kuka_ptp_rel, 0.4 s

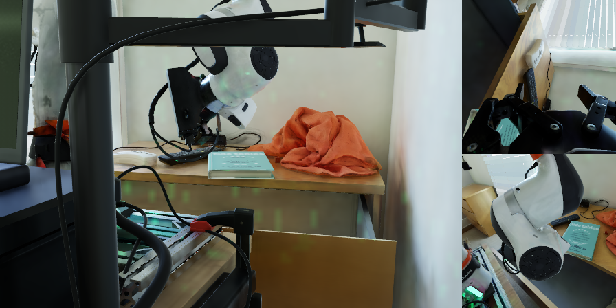R joints -32 0 -11 -161 74 110 -68, 348 -38 143, 50 75 -43, 28 33 90, 83. Camera -666 -543 280, 92 34 -19, 35 -94 1

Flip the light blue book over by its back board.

PTP_REL {A1 -5.00, A2 10.78, A3 -0.31, A4 -0.35, A5 15.79, A6 -2.28, A7 -11.00}
